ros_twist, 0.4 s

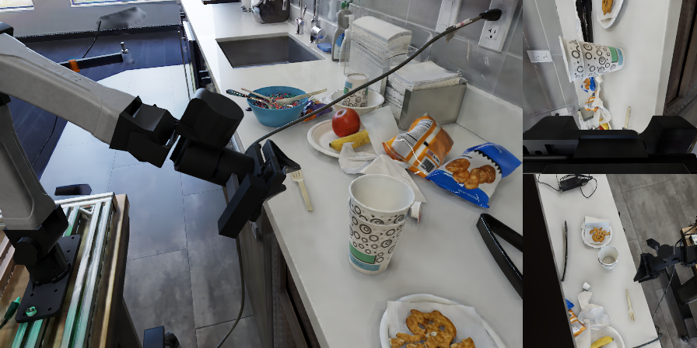R 454 -50 99, 86 -2 -51, -51 6 -86, 44. Camera 311 -540 445, 16 82 -56, 98 -22 -3

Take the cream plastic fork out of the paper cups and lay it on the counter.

twist: {linear: {x: 0.000, y: -0.002, z: -0.002}, angular: {x: 0.00, y: 0.00, z: 0.00}}
gripper: {position: 0.045}
